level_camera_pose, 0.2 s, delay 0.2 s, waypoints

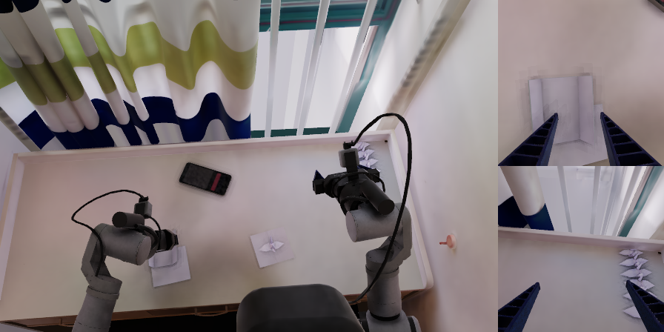R 226 1036 511, -16 59 79, 98 -1 20, 103. L -246 1180 349, 17 93 33, 97 -22 12, 54. Camera 1228, -1 89 45, 100 1 0
R556759378484559579598499520103 L438795337517593533597478512054

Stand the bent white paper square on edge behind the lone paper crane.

L431794340504598520599494513049
